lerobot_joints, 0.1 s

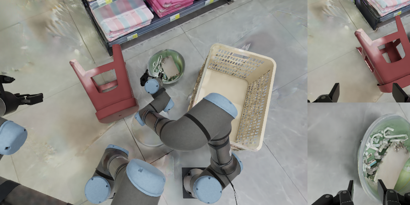R joints -50 -126 -112 -16 65 -32, 634 -47 163, 46 -17 -87, 80 -33 50, 43. L joints -23 -65 -102 -89 63 63, 376 479 621, 50 1 -87, 0 -100 -1, 87. Camera 149 -4 1271, 29 0 -96, 0 -100 0
{"right_j1.pos": -50.1, "right_j2.pos": -125.8, "right_j3.pos": -112.4, "right_j4.pos": -16.1, "right_j5.pos": 64.7, "right_j6.pos": -32.0, "right_grip.pos": 49, "left_j1.pos": -23.2, "left_j2.pos": -65.4, "left_j3.pos": -101.8, "left_j4.pos": -89.3, "left_j5.pos": 63.2, "left_j6.pos": 63.5, "left_grip.pos": 100}

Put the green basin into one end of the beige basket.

{"right_j1.pos": -49.1, "right_j2.pos": -127.4, "right_j3.pos": -112.2, "right_j4.pos": -14.5, "right_j5.pos": 63.1, "right_j6.pos": -32.6, "right_grip.pos": 49, "left_j1.pos": -23.2, "left_j2.pos": -65.4, "left_j3.pos": -101.8, "left_j4.pos": -89.3, "left_j5.pos": 63.2, "left_j6.pos": 63.5, "left_grip.pos": 100}
